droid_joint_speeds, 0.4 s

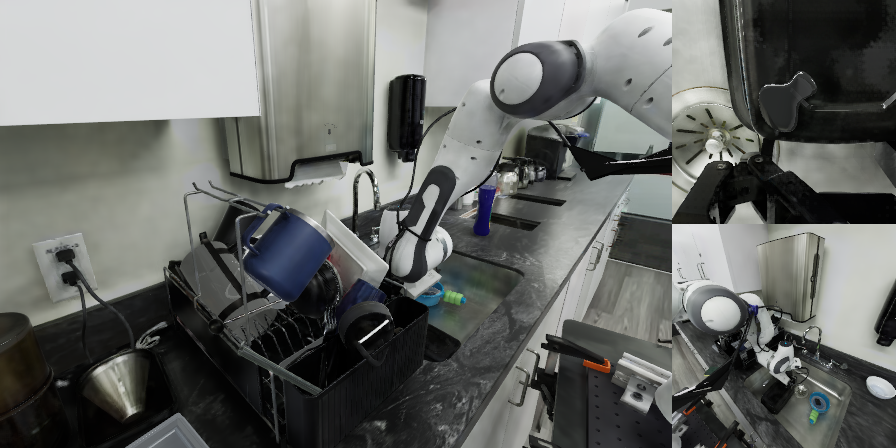R joints -20 57 3 -107 -10 166 -1, 577 -163 -111, 5 -1 -100, 17 99 0, 75. Camera 241 564 472, 54 -77 -34, -82 -57 -1

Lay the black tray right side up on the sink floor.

[-0.01, -0.16, 0.01, -0.15, 0.00, -0.01, 0.00, 0.15]
